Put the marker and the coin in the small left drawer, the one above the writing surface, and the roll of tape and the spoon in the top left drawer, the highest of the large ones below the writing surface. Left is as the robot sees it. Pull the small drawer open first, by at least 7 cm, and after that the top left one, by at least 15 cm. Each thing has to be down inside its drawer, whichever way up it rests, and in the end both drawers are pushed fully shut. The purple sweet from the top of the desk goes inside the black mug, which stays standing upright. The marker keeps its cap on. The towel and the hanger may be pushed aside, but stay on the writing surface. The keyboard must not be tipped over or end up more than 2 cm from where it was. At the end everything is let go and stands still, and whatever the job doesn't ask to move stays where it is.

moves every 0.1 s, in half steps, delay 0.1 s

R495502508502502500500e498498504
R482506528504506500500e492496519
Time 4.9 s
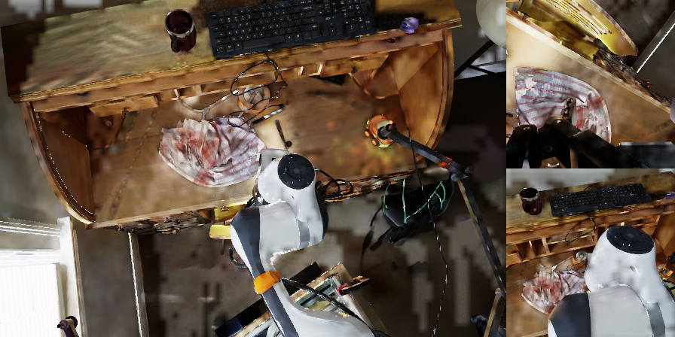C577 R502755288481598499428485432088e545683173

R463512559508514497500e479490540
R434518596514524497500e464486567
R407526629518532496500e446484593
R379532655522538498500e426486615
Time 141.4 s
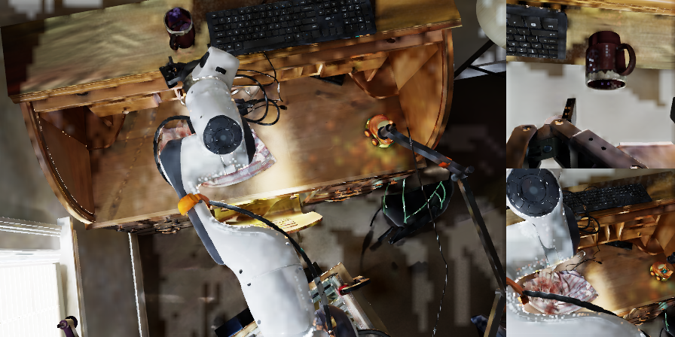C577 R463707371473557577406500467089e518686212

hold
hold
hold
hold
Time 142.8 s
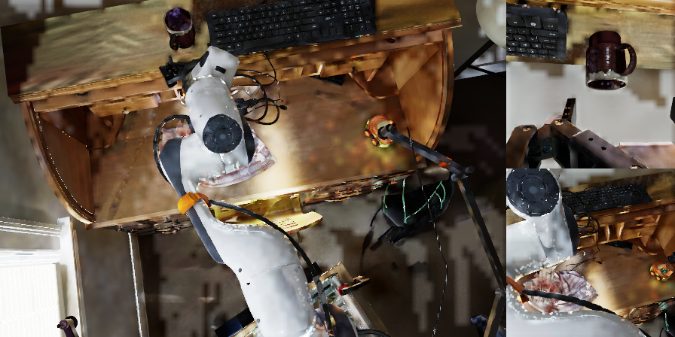C577 R463707371473557577406500467089e518686212

done
